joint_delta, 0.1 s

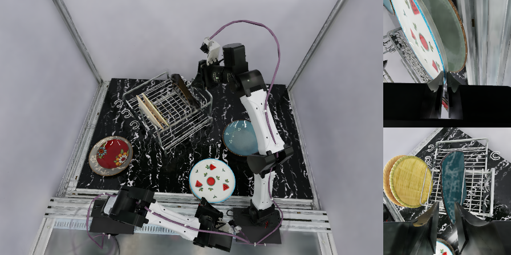R joints 25 116 144 -58 -28 0, 417 -20 397, 50 74 -45, 73 -64 -24, 22. L joints -104 119 81 -46 -48 9, 45 -76 77, 71 -24 -66, -62 23 -75, 4. Camera -144 -25 994, 51 2 -86, 5 -100 1

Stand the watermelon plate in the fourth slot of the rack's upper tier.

R500500500500500500499 L490502504478511485496
